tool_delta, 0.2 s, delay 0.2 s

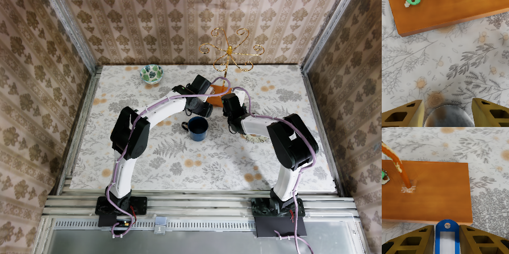R 185 883 616, 16 58 80, 98 -1 -18, 20. L 38 864 577, 31 88 35, 88 -12 -47, 39. Camera 966, -2 87 49, 100 2 0

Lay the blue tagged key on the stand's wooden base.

R550510548496518504496 L457525464513481482501
